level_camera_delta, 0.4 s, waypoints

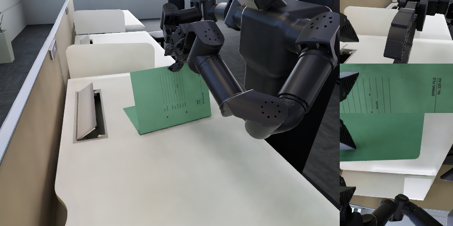R 62 347 1002, 16 36 -92, 16 -93 -33, 60. L -1 326 963, -36 58 73, 25 82 -52, 50. Camera 609, 0 51 86, 100 0 0

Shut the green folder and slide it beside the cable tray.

R500500500500500500501 L498502504499500499501
